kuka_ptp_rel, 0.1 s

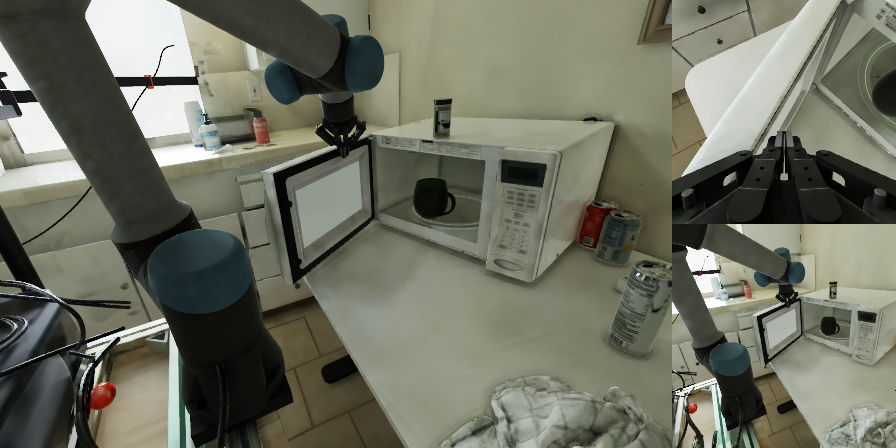R joints -161 -98 122 -135 -73 -37, 379 352 300, 22 39 -89, 86 -51 0, 1. Camera 28 -392 469, 35 84 -42, 90 -42 -9

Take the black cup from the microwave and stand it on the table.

PTP_REL {A1 -1.35, A2 -1.55, A3 2.41, A4 -3.79, A5 1.40, A6 1.02}
GRIP(0.0)
